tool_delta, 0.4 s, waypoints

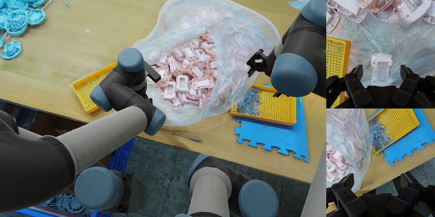R 302 627 330, -1 100 0, 69 0 -72, 85. L -89 874 388, 0 100 0, 70 0 -72, 69. Camera 936, 1 93 37, 100 -1 0

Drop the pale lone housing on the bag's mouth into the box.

R500500500 L501500538500500500499
